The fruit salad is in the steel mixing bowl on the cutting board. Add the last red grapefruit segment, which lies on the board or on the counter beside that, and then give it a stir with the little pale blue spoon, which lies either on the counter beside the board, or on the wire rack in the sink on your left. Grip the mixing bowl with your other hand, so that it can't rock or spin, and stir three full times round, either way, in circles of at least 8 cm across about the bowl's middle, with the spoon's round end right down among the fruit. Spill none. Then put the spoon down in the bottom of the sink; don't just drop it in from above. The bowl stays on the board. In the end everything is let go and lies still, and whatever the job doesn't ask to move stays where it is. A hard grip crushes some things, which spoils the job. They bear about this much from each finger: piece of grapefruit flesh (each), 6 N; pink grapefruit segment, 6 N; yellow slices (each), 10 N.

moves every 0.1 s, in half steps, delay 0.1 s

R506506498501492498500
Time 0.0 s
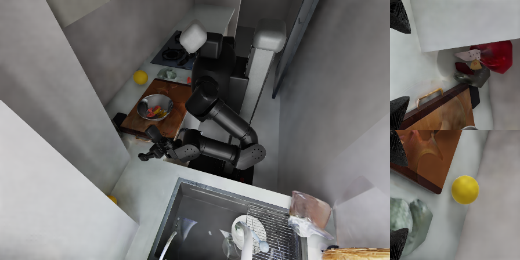C551 R462702585419558495489494599092e550699522 L434706388430558541551502586093e562668361

R514510496503484497500
R531522498506470492500e559478544
R542532495507458488500e577464565
R555542498510454485500
R555544496510450485500
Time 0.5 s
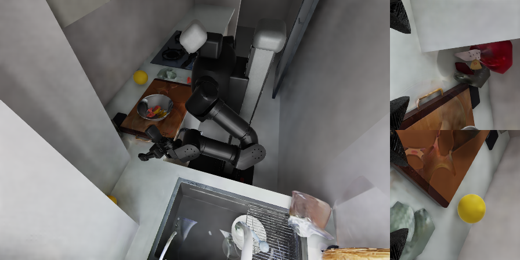C551 R466705583424561480467490594092e559695531 L434706388430558541551502586093e562668361

R553542496510450485500e550446572
R551540497510450485500e549438576
R556546493510448483495
R554544492508448483495
R544542493508450483495e503442565
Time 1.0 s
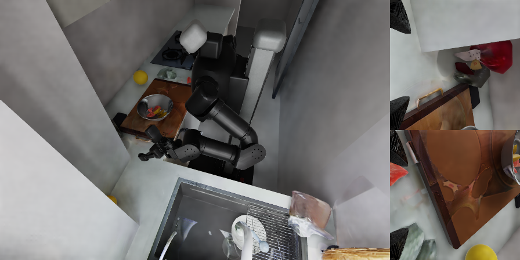C551 R481716581451574454423488563091e569681548 L434706388430558541551502586093e562668361

R535542491509450485500e497436569
R534550489510448483500
R529554486510448483500
R514544490509456487500e461458548
R506538492506462490500e462458545
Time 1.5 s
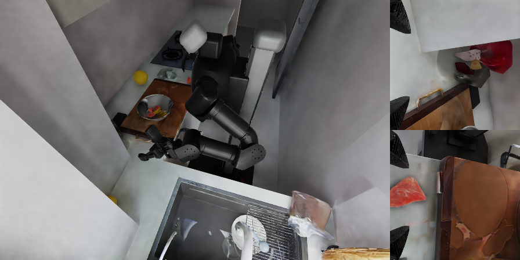C551 R489726578482582446403495524087e565671561 L434706388430558541551502586093e562668361

R509528494504474493500
R503518495503486495500
R499508498501492498500e491482515
Re497480513
hold
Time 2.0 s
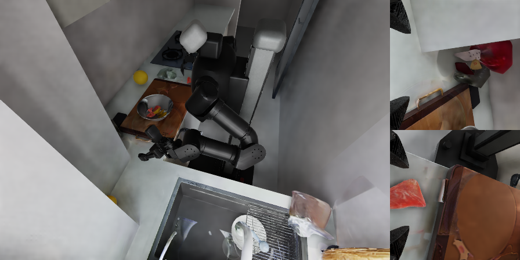C551 R490732577498585447400499503087e559664568 L434706388430558541551502586093e562668361

hold
hold
hold
R503508497500498500493
R507516494502496499493
R508526490502496499488e501482510
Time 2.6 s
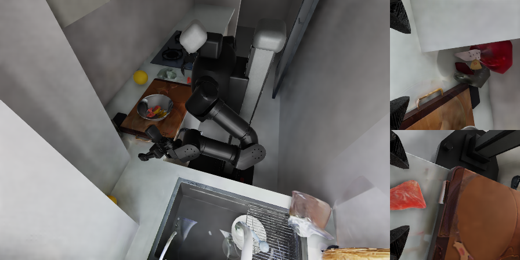C551 R490733577498585447400499502086e559663569 L434706388430558541551502586093e562668361

R507534486500498500491e499480513
R512534491499498496490
R508532490499500496494
R500520494500500500495e496486509
R501512496e497476513
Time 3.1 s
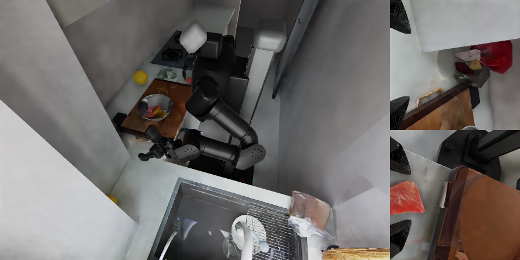C551 R491740574500585447400500501071e558662570 L434706388430558541551502586093e562668361

R507506502501500498483
R502502499499500498484
R500500500500500500488
hold
hold
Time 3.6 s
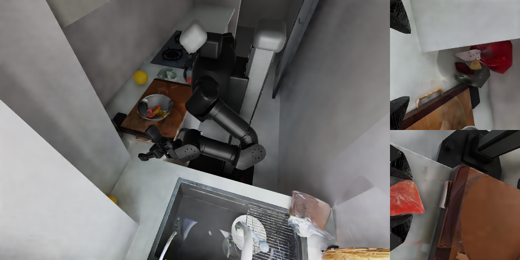C551 R491742574499585447400500501055e558659572 L434706388430558541551502586093e562668361

hold
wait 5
R500492500
R500484500
R500442500
R500406500e521406532
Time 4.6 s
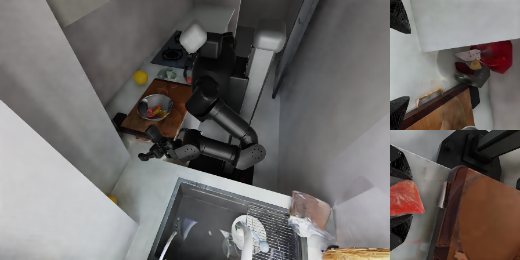C551 R491738574499585447400500501055e559656572 L434706388430558541551502586093e562668361

R496382493e524396529
R497380482
R484390455
R464394435
R451422409
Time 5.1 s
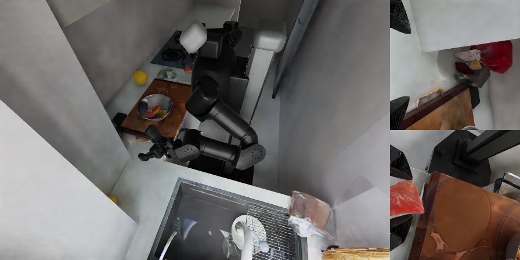C551 R488710568500585448400501502055e565641576 L434706388430558541551502586093e562668361

R443450395e481468513
R443478385e462452520
R444496382
R448506381
R449506383
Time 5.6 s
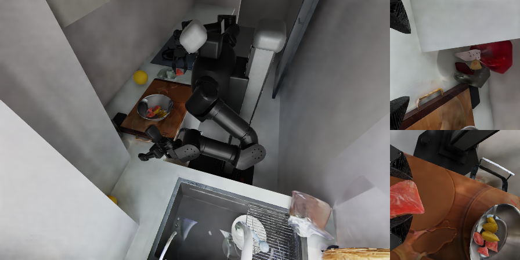C551 R472701540497585447400498503055e557632578 L434706388430558541551502586093e562668361

R449506385
R452510387501498496500
R452512387
R447510386
R447508384
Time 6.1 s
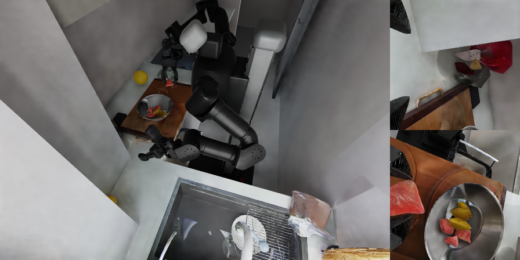C551 R457703510498585447400499503055e528610578 L434706388430558541551502586093e562668361

R443508387
R443506387
R441506385
R449506400
R457504416
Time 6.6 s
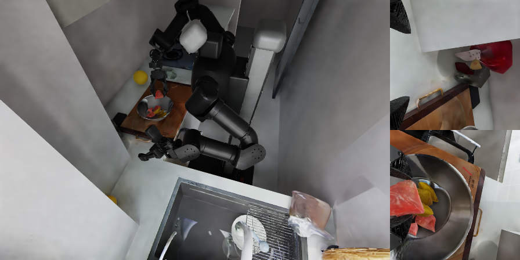C551 R442704481499585447400500502055e500604564 L434706388430558541551502586093e562668361

R471502446
R480500464
R490502486
R497500495
hold
